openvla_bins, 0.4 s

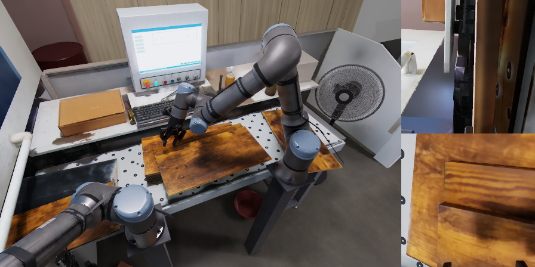R -162 57 1078, -32 86 41, 81 2 59, 53. L -564 474 867, -58 -55 60, 7 70 71, 14. Camera 978, 0 -72 -70

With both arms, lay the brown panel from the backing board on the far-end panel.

55 156 79 94 90 148 153 116 86 112 142 136 97 0
